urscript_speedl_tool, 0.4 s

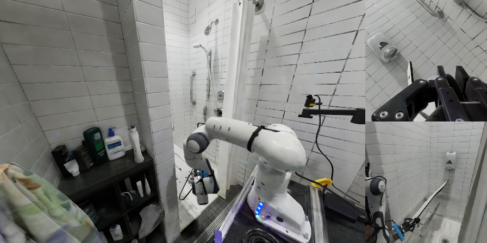R 90 681 872, -5 -32 95, 65 71 27, 22. Camera 575, -1 33 94, 100 4 0

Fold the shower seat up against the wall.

speedl(in_tool([-0.019, -0.077, -0.029, 0.25, 0.03, -0.22]), a=5)
rq_move(255)
